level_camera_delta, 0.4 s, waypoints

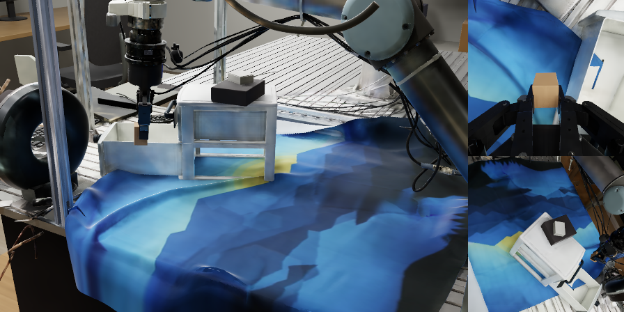R -203 418 1183, -7 100 1, -15 -2 99, 30. Camera 564, 0 37 93, 100 -1 0

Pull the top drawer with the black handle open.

R535521466498518501470
